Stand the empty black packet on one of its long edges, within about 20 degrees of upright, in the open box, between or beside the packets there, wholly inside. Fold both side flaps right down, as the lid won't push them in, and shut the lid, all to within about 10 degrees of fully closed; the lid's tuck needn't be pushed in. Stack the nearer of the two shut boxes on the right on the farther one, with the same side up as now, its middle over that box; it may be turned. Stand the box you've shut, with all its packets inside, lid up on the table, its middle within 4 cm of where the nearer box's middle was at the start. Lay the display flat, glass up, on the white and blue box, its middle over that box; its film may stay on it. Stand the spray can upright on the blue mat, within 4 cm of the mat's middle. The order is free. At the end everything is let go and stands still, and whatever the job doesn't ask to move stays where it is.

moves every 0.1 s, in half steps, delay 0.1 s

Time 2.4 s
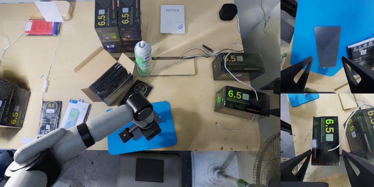C573 R613661286447584512523501597089e607580206 L502683266500600501442500581083e442597231

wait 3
R501502497 L497502499
R503506493501498502500 L494504499498498501500
R500510493 L494504499
R498516489 L496504501e502470513
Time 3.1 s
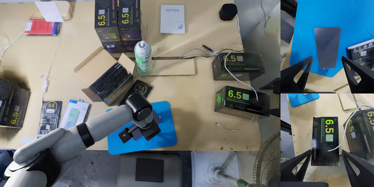C573 R613661286447584512523500597089e607580206 L501684266500600500441500581083e442597232

R491516494 L499506498e504466517
R488516501 L499502506
R485518503 L504500507
R484520501 L504506499
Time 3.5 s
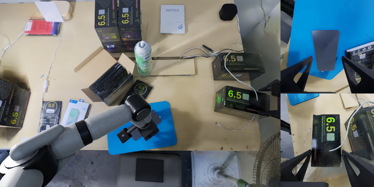C573 R612663286447584512523501597089e607581206 L499685266499600500440499580083e442593233

R487522499 L504510499
R484524498 L506510498e510488508
R477530498 L506510498e510486508
R500500500500500500500 L500500500500500500500
